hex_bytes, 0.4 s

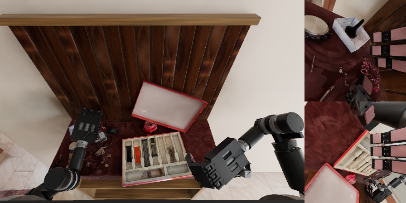R 220 656 217, -17 82 -54, -98 -7 20, 44, tips -24 92 161, -32 134 162, -35 158 140, -32 177 114. L -314 708 465, 61 53 58, 65 8 -75, 45, tips -25 -98 155, -22 -155 168, -36 -163 134, -36 -180 106. Base. Camera 741, 0 73 69, 100 0 0

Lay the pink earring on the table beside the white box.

800800800800800800A078008008008008008008008008008008008007927E184E7FC8068099A980A80280F7D882F7DD81D7B583781E7B0837800800800
